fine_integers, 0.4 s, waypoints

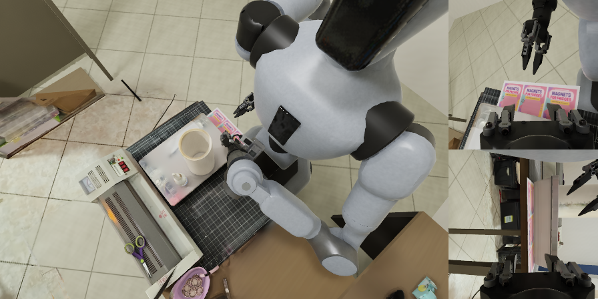R 24 -227 11, 98 -10 -17, 17 -2 99, 46. L 131 -148 94, -39 -56 -73, -26 83 -50, 52. Camera 357 60 904, -20 -22 -96, -74 68 0
2378,-22699,1058,13854,12571,10554,4586,13119,-14831,9445,1905,-25455,7846,5249

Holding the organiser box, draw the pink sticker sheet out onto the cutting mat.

4498,-22608,558,13327,12950,11187,3379,12503,-16980,6945,1659,-26050,7705,5092
